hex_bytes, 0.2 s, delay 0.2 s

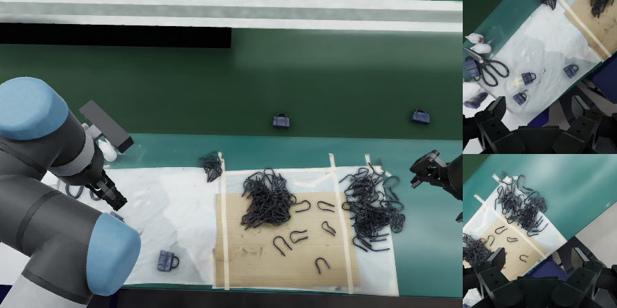R 372 689 193, 0 100 -3, 72 -2 -69, 85. L -234 682 218, 0 100 0, 73 0 -69, 85. Camera 988, 0 93 38, 100 0 0

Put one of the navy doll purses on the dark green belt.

8008008008008008000027FF7818F88038098D2003
